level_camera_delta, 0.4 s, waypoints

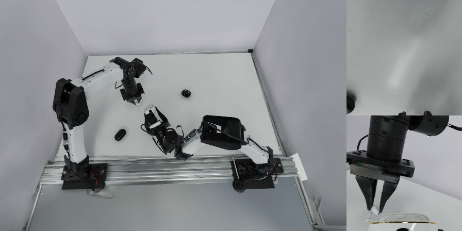R -111 720 420, -45 -12 89, 88 -23 41, 54. L -201 767 515, 3 100 -2, 92 -2 40, 17. Camera 876, -1 87 49, 100 2 0

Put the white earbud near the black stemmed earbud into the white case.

R500500500500500500489 L518415480528485512492
